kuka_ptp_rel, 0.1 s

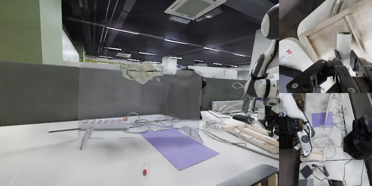R joints -52 53 -12 -85 6 136 -26, 315 -637 57, -10 -4 -99, 62 78 -10, 22. Camera 53 327 330, 91 -40 -12, -39 -92 5

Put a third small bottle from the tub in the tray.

PTP_REL {A1 -0.10, A2 0.24, A3 0.07, A4 0.13, A5 0.00, A6 0.13, A7 -0.11}
GRIP(0.5)
